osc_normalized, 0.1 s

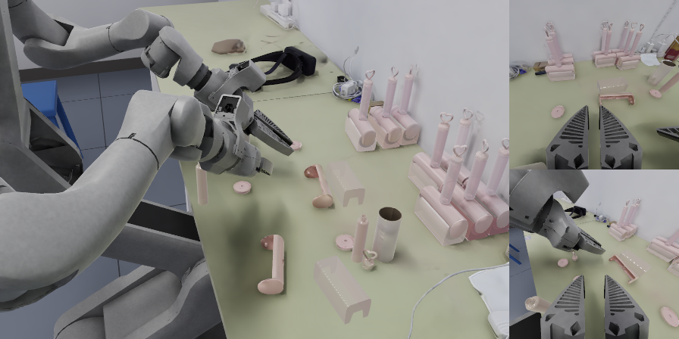R 429 -29 93, 51 54 -67, 76 -64 7, 47. L 529 57 76, 71 -22 -67, -29 -96 1, 25. Camera 161 -839 677, 26 78 -57, 95 -31 0

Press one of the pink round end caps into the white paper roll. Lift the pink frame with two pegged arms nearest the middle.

[-0.006, 0.023, -0.029, 0.001, 0.006, 0.020, 0.19, 0.010, -0.010, -0.023, 0.005, 0.001, 0.001, 0.58]
